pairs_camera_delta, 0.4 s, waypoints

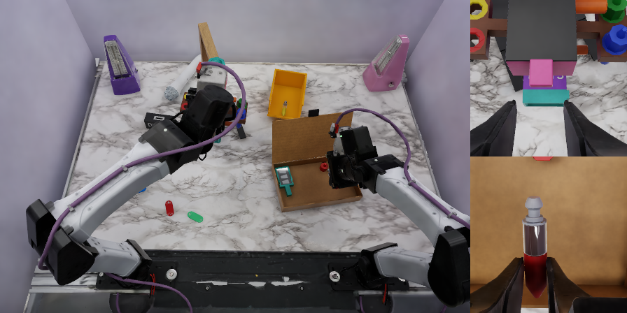R 283 66 970, -11 1 99, 98 -16 11, 13. L -62 -102 818, 6 -54 84, 99 12 1, 29. Camera 936, 1 -50 -87

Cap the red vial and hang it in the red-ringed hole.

R: position x=+0 y=+1 z=-1 rotation rx=-0.6 ry=-0.2 rz=-0.8 grip=-13 | L: position x=+1 y=-1 z=-1 rotation rx=-0.6 ry=-0.2 rz=+0.1 grip=+1
